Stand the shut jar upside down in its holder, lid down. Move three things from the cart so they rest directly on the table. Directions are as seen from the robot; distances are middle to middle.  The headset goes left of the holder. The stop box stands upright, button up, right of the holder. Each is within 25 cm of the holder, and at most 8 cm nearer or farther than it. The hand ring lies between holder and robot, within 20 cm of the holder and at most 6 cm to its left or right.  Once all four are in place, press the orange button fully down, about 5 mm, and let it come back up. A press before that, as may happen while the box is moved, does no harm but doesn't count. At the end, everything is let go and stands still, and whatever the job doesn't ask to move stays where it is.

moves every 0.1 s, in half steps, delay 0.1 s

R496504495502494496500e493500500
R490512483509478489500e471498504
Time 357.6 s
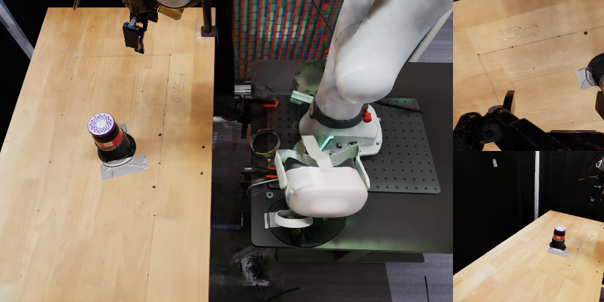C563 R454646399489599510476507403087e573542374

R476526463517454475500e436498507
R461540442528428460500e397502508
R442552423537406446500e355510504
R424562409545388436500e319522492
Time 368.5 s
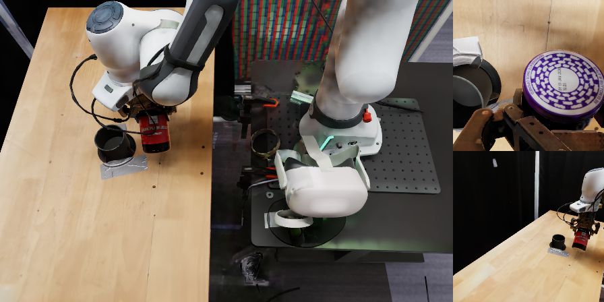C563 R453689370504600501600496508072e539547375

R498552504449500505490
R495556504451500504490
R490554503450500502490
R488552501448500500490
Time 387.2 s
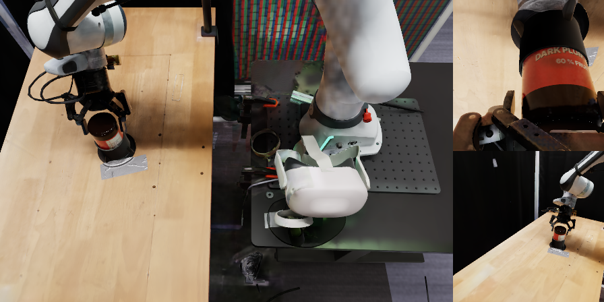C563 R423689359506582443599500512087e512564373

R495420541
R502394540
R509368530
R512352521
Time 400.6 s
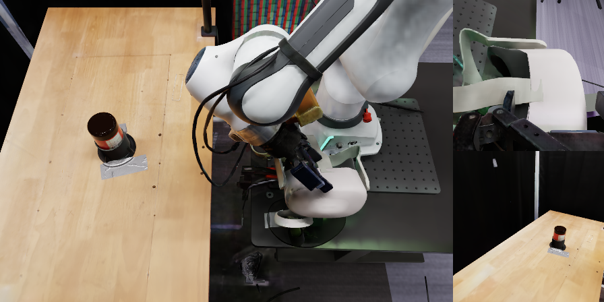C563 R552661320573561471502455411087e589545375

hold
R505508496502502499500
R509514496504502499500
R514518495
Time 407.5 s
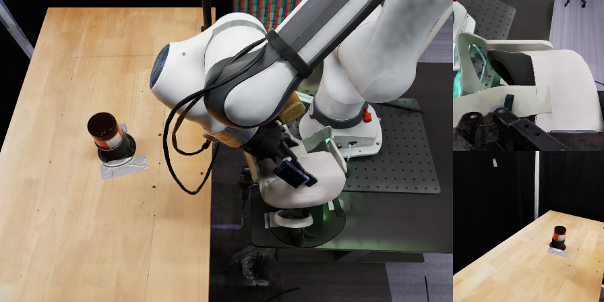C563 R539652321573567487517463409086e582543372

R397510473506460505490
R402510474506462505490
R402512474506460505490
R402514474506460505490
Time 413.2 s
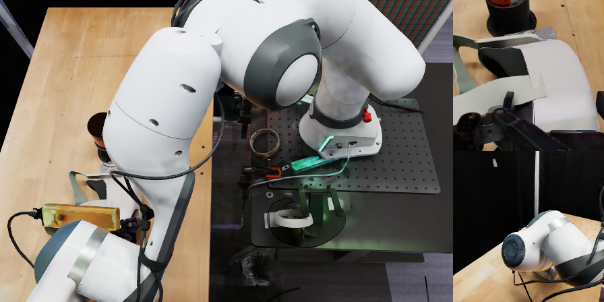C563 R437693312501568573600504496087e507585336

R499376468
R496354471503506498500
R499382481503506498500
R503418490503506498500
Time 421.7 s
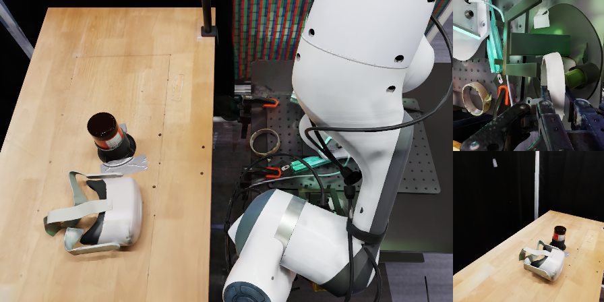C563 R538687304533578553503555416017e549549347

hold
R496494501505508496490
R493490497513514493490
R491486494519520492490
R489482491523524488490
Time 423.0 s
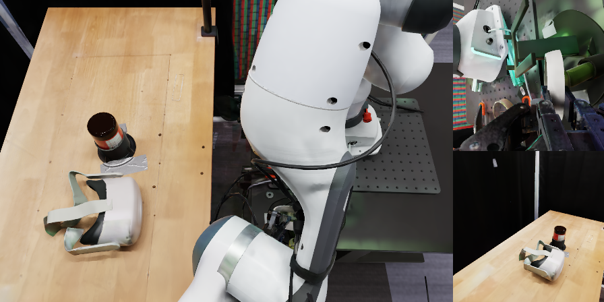C563 R533684303551562560488574434017e537557338

R487476475524528478490
R487478475522526476490
R483480473520522476490
R482482471518520474490
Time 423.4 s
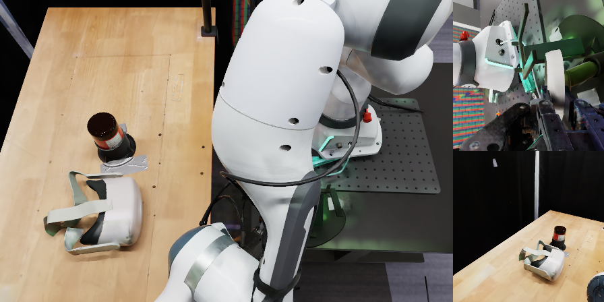C563 R531682303561551561486582444017e531563334

R479482471516518474490
R476482470513516473490
R469478471508516474490
R466474473505514476490
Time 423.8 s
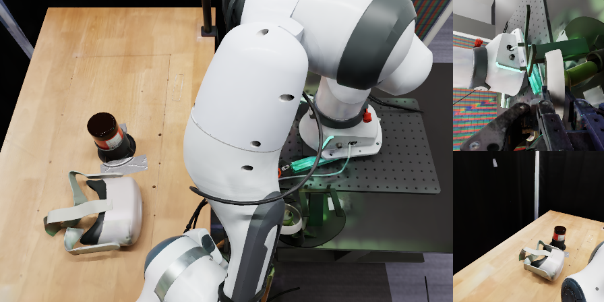C563 R527682302568541561490587452017e525569331

R466472473502512479490
R477474475499510481490
R482474478495508484490
R487472482494506485490
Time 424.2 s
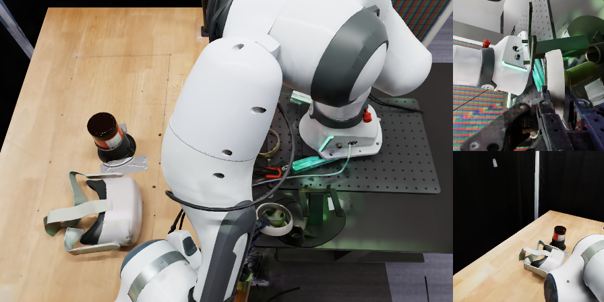C563 R521681301572536560492589455017e521574330

R488472484492504486490
R488470487492504486490
R487472489492504489490
R485472493492504489490
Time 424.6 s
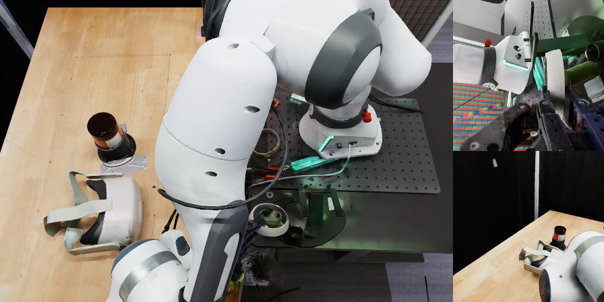C563 R519680301573536559493589455017e520575330

R488474494492504489490
R493474493493502487490
R497476492495502489490
R499478491495502489490
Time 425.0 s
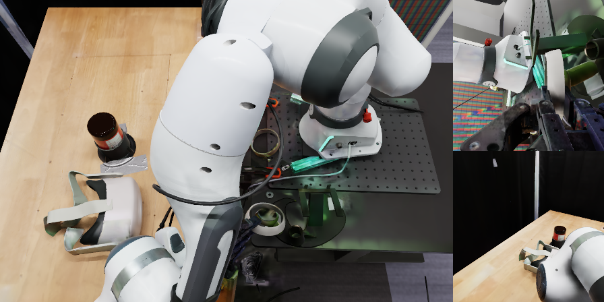C563 R517679301573536558493588454017e519575331

R501478492495502489490
R501478492495502489490
R501482492496502491490
R503488490495502494490
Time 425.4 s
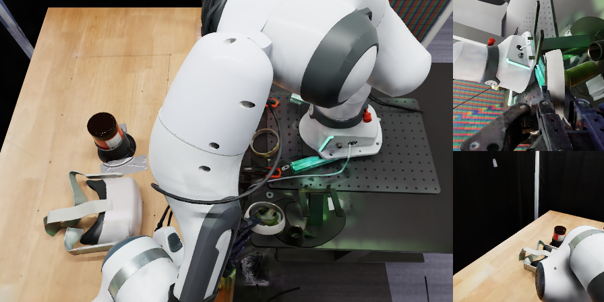C563 R517677301574535558495588453017e519575331

R503494493
R504500495
hold
hold
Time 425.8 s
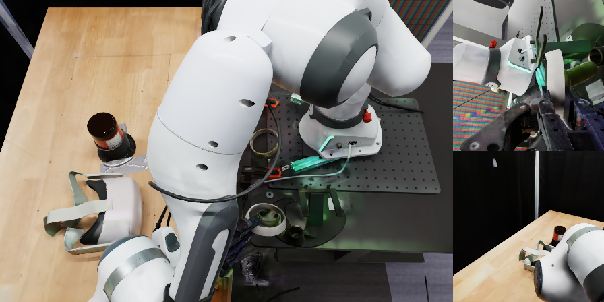C563 R517676300575534556497587451017e519575331

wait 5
R486502518497510512490
R474504536490520524490
R463506554486528535490
R463502569480534541490
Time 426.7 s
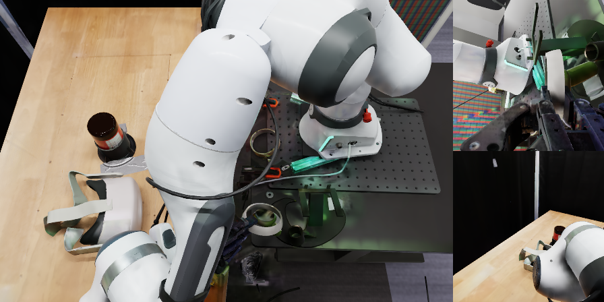C563 R514678301576538553491586450017e519574332

R469494577480536544490
R476494579478536545490
R480494578480534547490
R482498577481534546490
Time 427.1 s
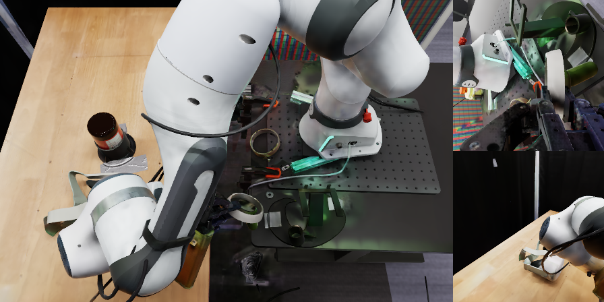C563 R505679310575556536467578447017e524563343

R483500576481534546490
R482502574481534546490
R481502573480534547490
R481502573480534547490
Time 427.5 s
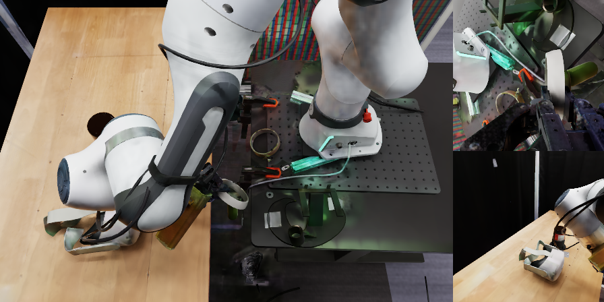C563 R499680320566572519444565448017e532553354

R480500571480534547490
R478500572480534547490
R477500571480532547490
R476500572480532547490
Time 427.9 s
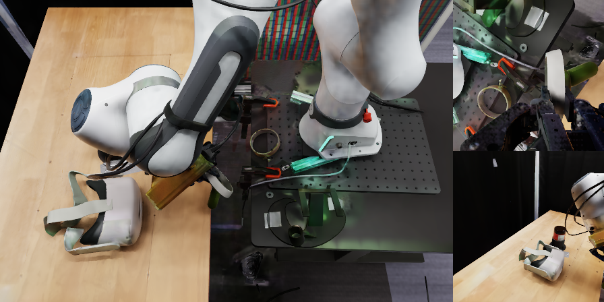C563 R492681329552585502424547455017e543547364

R476498569480530547490
R474498570480530547490
R473498569480530547490
R473498569481532546490
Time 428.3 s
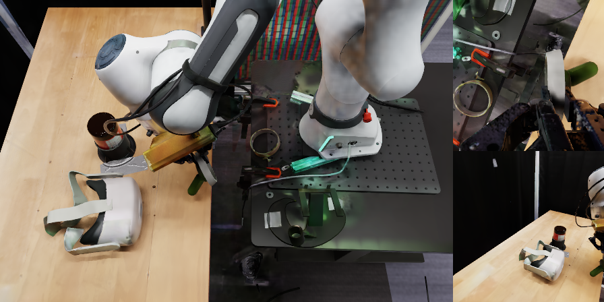C563 R486682339533593487410527465017e552543372

R473498569481532546490
R472496570482532547490
R470498568482530547490
R470498571484530546490
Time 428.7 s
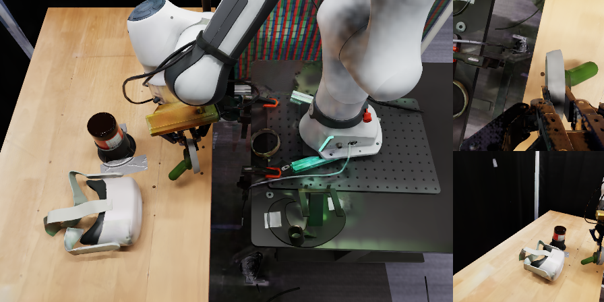C563 R479682348511596474402506480017e560542377

R465504575484530546490
R463512579486528545490
R466532572492520533490
R471548563499510523490
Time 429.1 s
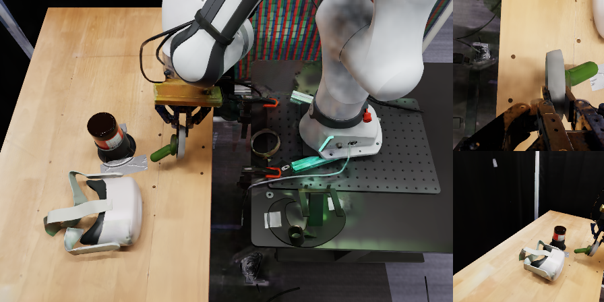C563 R472684358487593465401485497017e562542381

R481556546504504512490
R485560531509500506490
R486550522512498503490
R488542518512498503490
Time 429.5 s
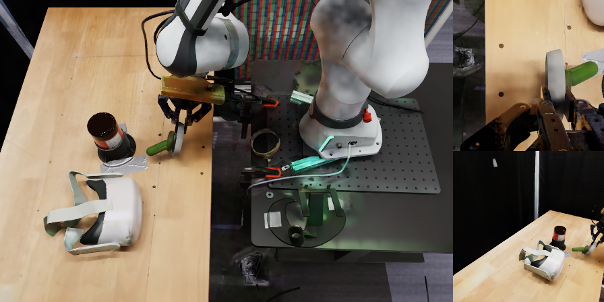C563 R470690363479590461402478502017e555543380

R493530517511498502490
R494522519510498503490
R497512520508498501490
R499508516507500503490
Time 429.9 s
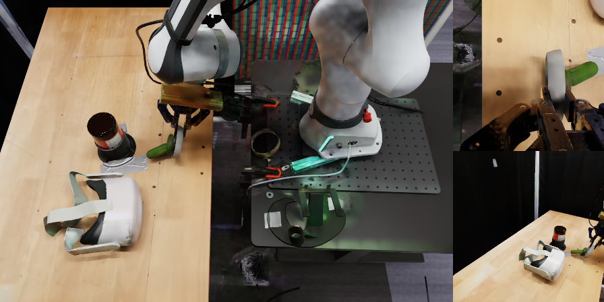C563 R469694363479591463402478501017e548544375

R501504514507500503526
R501502512505500504526
R502502513507498503526
R502502513507498503519
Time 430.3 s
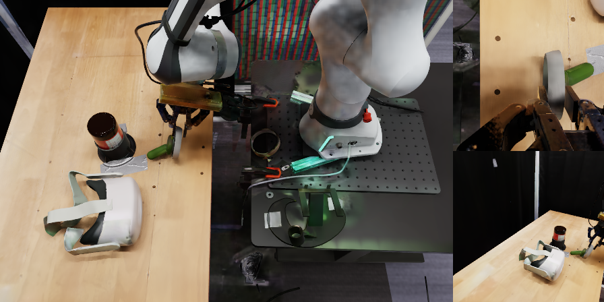C563 R468695364479591463402478501028e548544375

R505504514506498501511
R505504511
R507504507
R508504504
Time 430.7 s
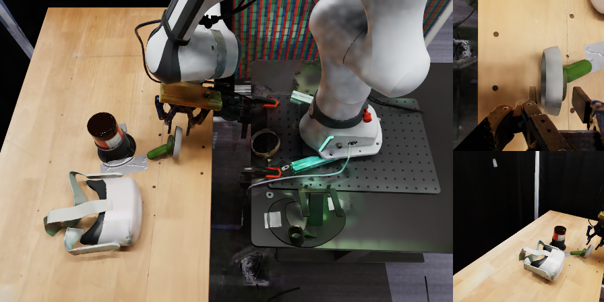C563 R468694365478591465403477501043e548544375

R508504501
R507502500
R506502501
hold
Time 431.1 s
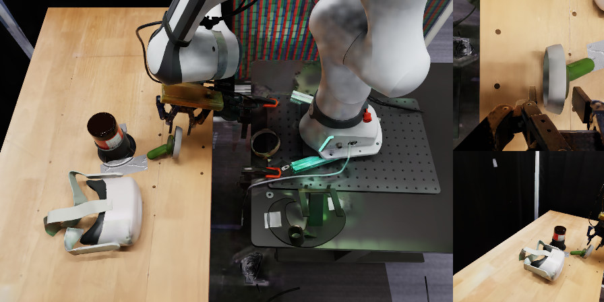C563 R469695365479591466403477500043e547544375

hold
R504476509500502500512
R510452517500502500512
R515422521507496500526
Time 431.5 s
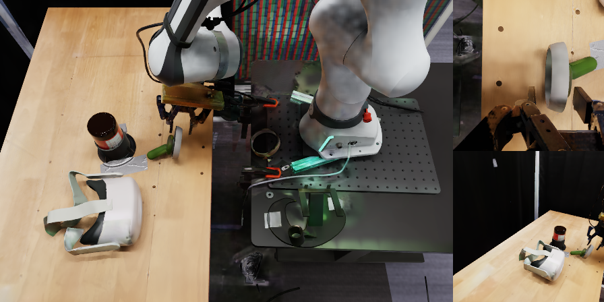C563 R469695366480592467402478498050e549544376

R521398519513492501518
R525382514521486502531e679490543
R530374511531482502524e687496510
R529400506523488501515
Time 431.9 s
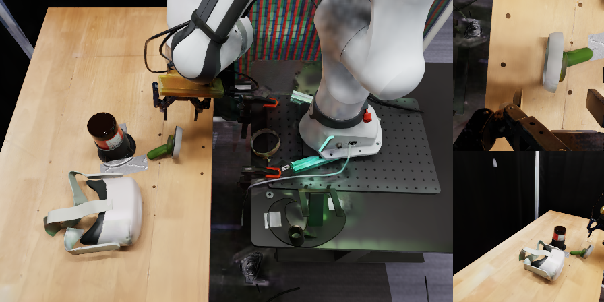C563 R470685370484596475403481488076e561543382

R527434507514496499507
R525468507
R522490506
R518498504501504494500
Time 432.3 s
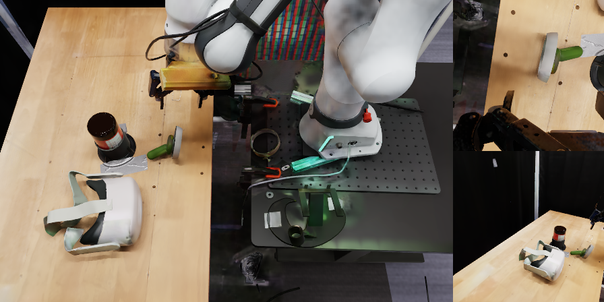C563 R471675371483597482404480482087e575543382

R514498502499504496500
R511496502
R507494500
R504494499
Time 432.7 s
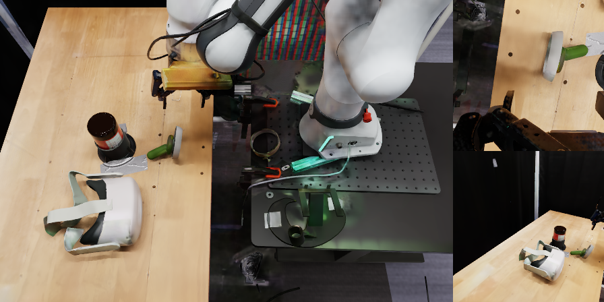C563 R473676371485597483403482483087e576543381

R502496499
hold
hold
hold
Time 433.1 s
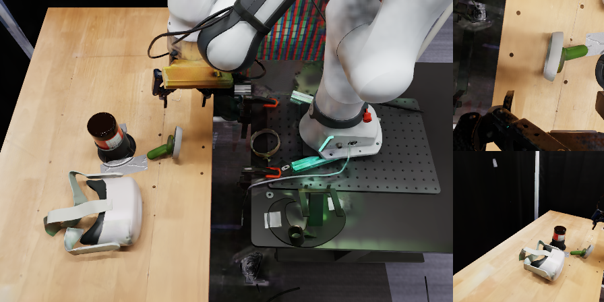C563 R474675371484597483403482484087e578543381

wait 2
R498500504e497500500
R500502517e498500497
R503502538502502499500e499500496
R508504563503502498500e501500492
R513506587506504498500e503500488
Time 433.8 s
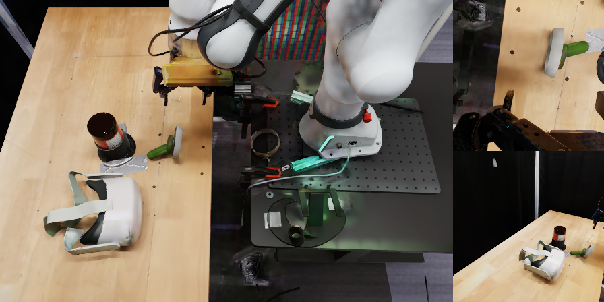C563 R474675374484597483403482486087e578543381

R522506610506504498500e504500482
R533506627508504497500e506500478
R547508641508504497500e507500475
R562508650508506494500e506500471
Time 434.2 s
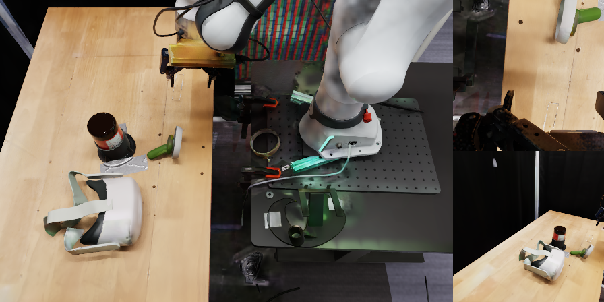C563 R477676390485598486402483490087e579543379

R578508656508508494500e505500469
R595506659507508493500e503500466
R612506656507508493500e500500463
R628506650506508491500e499500461
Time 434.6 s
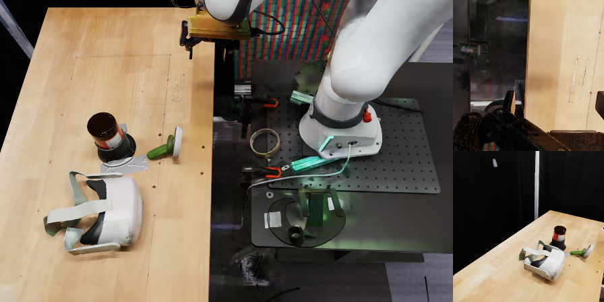C563 R489678414487599490401487496087e579543374

R643506641504510492500e494502460
R659506627504510492500e491502460
R670504612501510492500e486502461
R680504595501510492500e482502461
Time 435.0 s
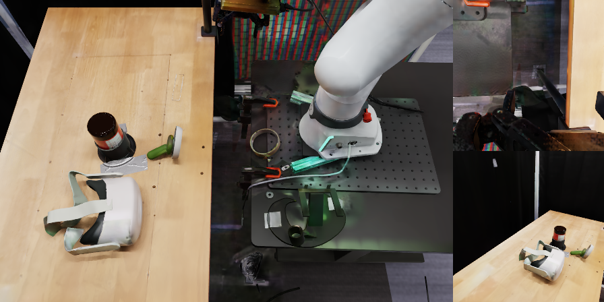C563 R511679435491599493400491504087e578543369

R684502577499510491500e479502464
R685502559497510492500e474502467
R681502539497508492500e471502469
R676502521495508494500e468502473
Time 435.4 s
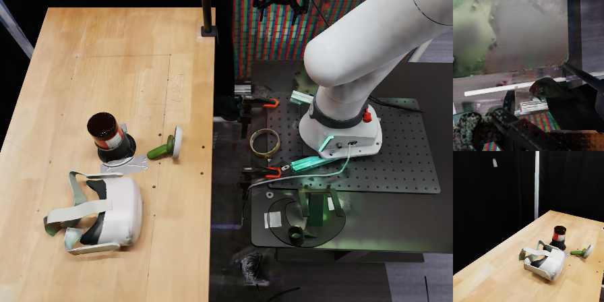C563 R539680448495600492401496513087e575543364

R667502505496508495500e468502476
R656502494495508496500e469502481
R643500483495506496500e469502485
R628500476496506498500e471502487
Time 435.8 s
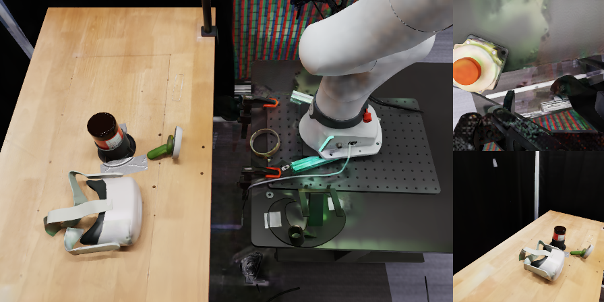C563 R564680449496599489402498521087e571543361

R611500472496504498500e473502490
R595498471497502500500e475502493
R576498472497500500500e479502495
R556498479497500500500e483502497
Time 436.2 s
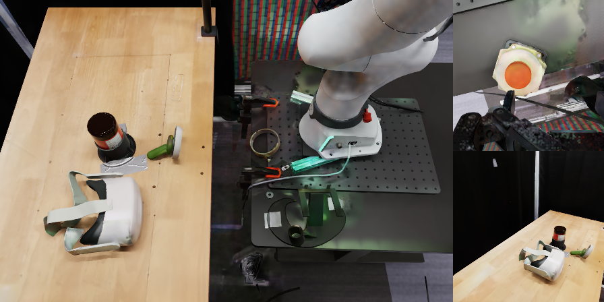C563 R581681445496599487404499526087e567543360

R537498486e489500498
R520498493e493500497
R509498499500494500500
R503498500500494500500
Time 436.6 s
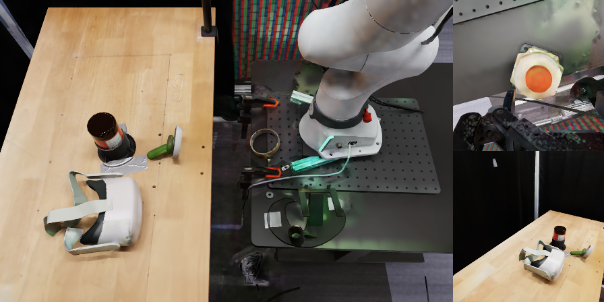C563 R587681442495599486404500529087e565543360

R503498500500494500500
R504498502502494499500
R504498502502494499500
R504498502
R502498503
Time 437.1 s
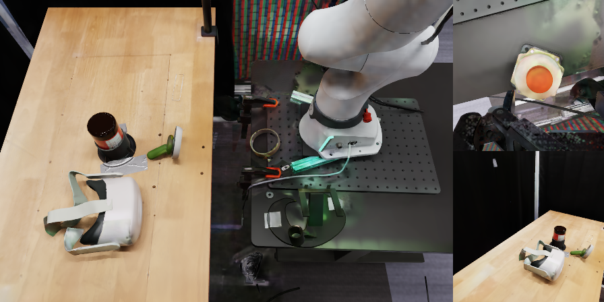C563 R587681442496599485404500527087e565543360

hold
hold
hold
hold
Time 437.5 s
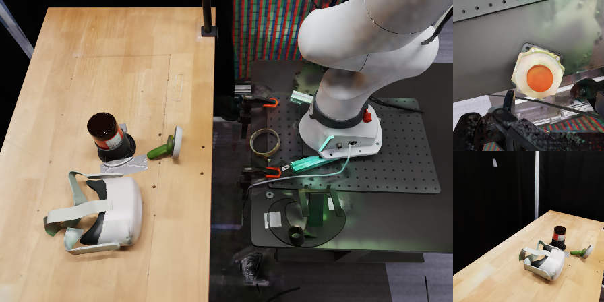C563 R587680442496599486403500526087e565543360

R507530500498502501500
R513558501494504502500
R514564502494504502500
R516584501492506503500
R516594501492506503500
R512598499494506502500
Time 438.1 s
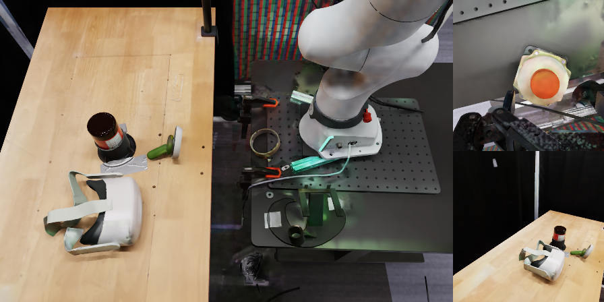C563 R588687441496599484404500527087e567542368

R508598494495506504500
R505584496497504502500
R503572498
R503556500
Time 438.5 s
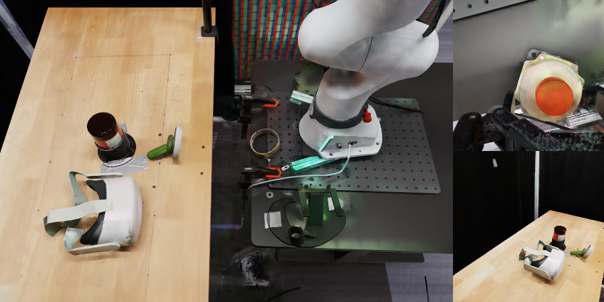C563 R589698440496598482404501528087e570542382

R501546502
R501536504
R501528504
R500522507
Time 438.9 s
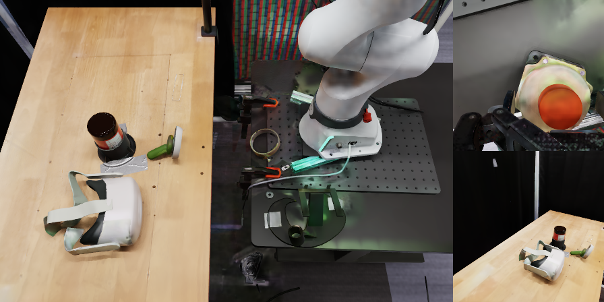C563 R589703439495598481404501528087e571543388

R500518507
R500516507501504502460
R500514507501504502460
R500514507501504502460
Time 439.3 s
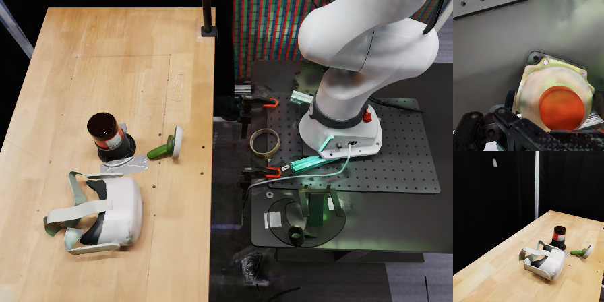C563 R589704439495598481404501528080e572543390

R502514506501502502460
R501514504500502500460
R501514504500500500460
R501514504
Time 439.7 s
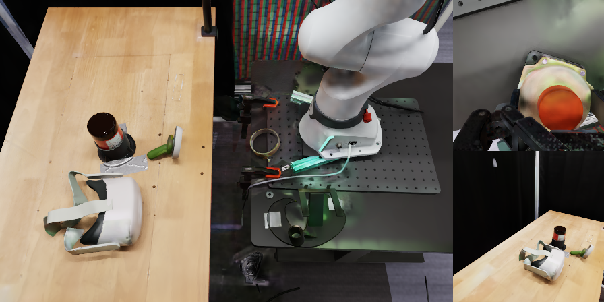C563 R589704439494598482405500530076e572543389

R501514504
R501514504
R501514504
R501504504
R501496504
R502482506
R503466508
R492444513500496500490
R482422516500490500490
R455410520500480500490
R430406523500470500490
R412408522502464499490
